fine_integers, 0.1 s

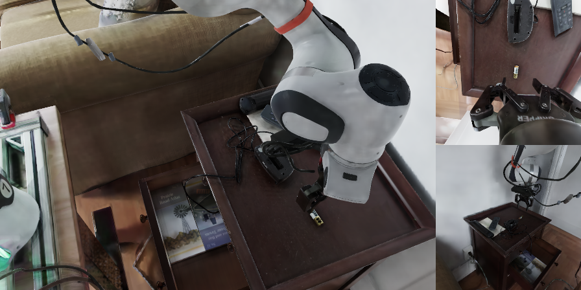R 610 -147 332, 0 1 -100, 98 19 0, 75. Camera 303 -386 1026, 18 52 -83, 95 -32 0
61007,-14741,33226,-19964,-24189,-84,7452

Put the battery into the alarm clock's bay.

61004,-14800,29139,-20503,-23794,2,3458
